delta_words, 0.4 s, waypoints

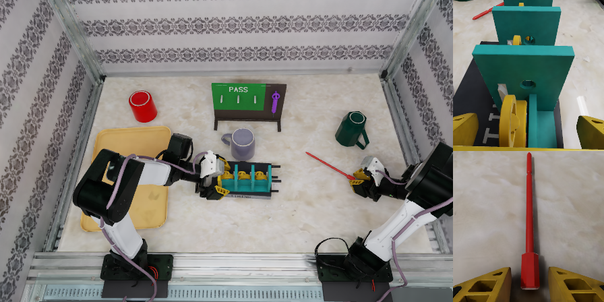R 383 951 456, -66 54 52, 61 -2 79, 27. L -30 900 435, 90 44 -2, -3 0 -100, 75. Camera 963, -3 86 51, 100 3 0

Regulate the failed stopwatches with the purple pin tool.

R left 11 up 47 away 7 tipaway 2 cw 6 open 1 L left 25 up 14 near 1 tipaway 2 ccw 4 tipright 1 open 1
